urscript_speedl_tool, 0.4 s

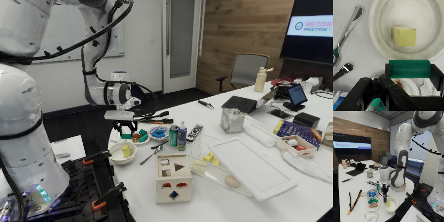R -215 537 783, 0 100 -3, -99 1 12, 59. Camera 655, 0 45 90, 100 0 0

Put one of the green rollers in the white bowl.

speedl(in_tool([0.121, 0.018, 0.017, -0.01, 0.00, -0.37]), a=5)
rq_move(200)
